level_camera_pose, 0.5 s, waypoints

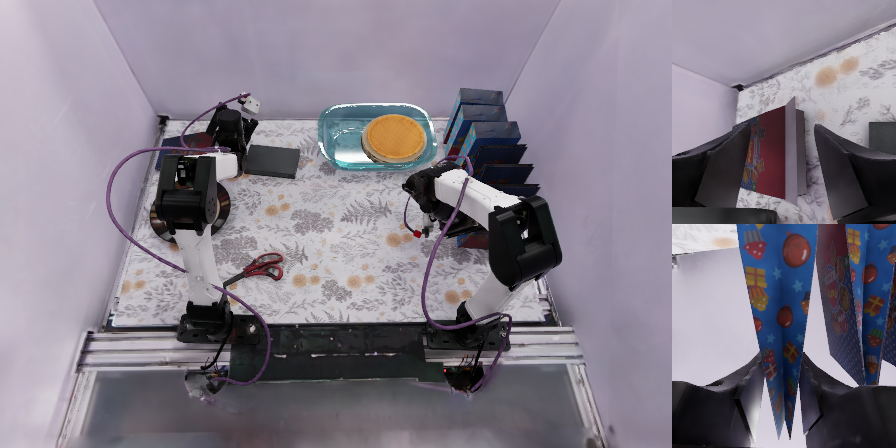R 388 788 457, 75 66 6, 1 -10 99, 29. L -314 819 790, -25 29 92, 79 61 2, 63. Camera 942, 1 87 49, 100 -1 0
R597697364575566506501490599029 L421705447475529592579561502063

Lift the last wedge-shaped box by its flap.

R603695366584554504499495600000 L422705447476530592580560501062
